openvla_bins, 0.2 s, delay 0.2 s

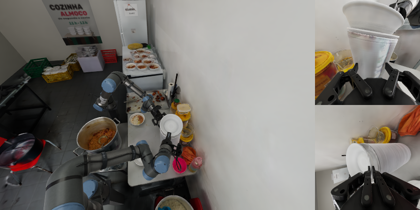R 89 225 882, 22 -27 94, -14 94 31, 8. L 63 182 1040, 56 78 -28, -80 43 -41, 87. Camera 1149, 0 -68 -73

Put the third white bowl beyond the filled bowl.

128 122 121 129 129 128 23 128 128 128 128 128 128 254
